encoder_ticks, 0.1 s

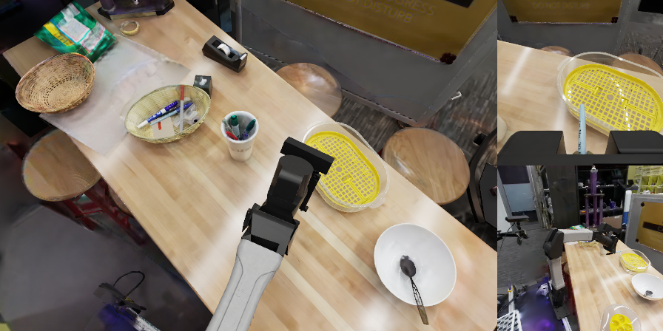R joints 7 91 79 -23 5 3, 449 39 119, 82 0 -57, 1 -100 1, 9. Camera 157 0 786, 37 22 -90, 51 -86 0
2125,3081,2942,1790,2110,2079,9

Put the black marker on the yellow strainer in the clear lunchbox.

2028,3219,3085,1795,1931,1966,0
